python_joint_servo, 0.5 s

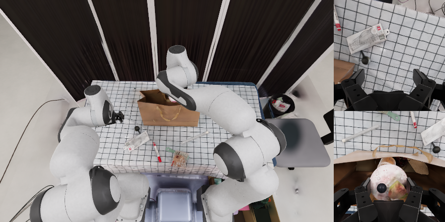R joints 34 2 -6 -110 1 112 158, 501 20 343, -1 1 -100, -7 100 1, 57. L joints 4 -27 16 -154 9 128 133, 356 375 244, 1 0 -100, -25 97 0, 85. Camera -95 27 1182, 50 3 -86, 4 -100 -1
right.servo_j([0.596, 0.034, -0.104, -1.915, 0.017, 1.947, 2.765])
right.gripper.move(0.057)
left.servo_j([0.066, -0.471, 0.283, -2.691, 0.158, 2.232, 2.320])
left.gripper.move(0.085)

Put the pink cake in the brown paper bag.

right.servo_j([0.593, 0.094, -0.109, -1.816, 0.014, 1.906, 2.806])
right.gripper.move(0.018)
